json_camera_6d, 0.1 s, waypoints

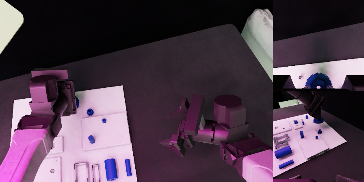R 87 114 687, -86 -8 50, 33 -84 44, 73. L -220 38 766, -3 -35 94, 100 -4 2, 30. Camera 769, 1 -46 -89
{"right": {"position": [0.087, 0.114, 0.687], "rotation": [-0.385, -0.541, -0.748, 0.329, -0.838, 0.436], "gripper": 0.073}, "left": {"position": [-0.220, 0.038, 0.766], "rotation": [-0.028, -0.936, -0.351, 0.999, -0.037, 0.019], "gripper": 0.030}}

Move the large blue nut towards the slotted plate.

{"right": {"position": [0.086, 0.115, 0.687], "rotation": [-0.384, -0.543, -0.747, 0.334, -0.835, 0.436], "gripper": 0.074}, "left": {"position": [-0.267, 0.049, 0.750], "rotation": [-0.077, -0.923, -0.377, 0.991, -0.111, 0.070], "gripper": 0.000}}
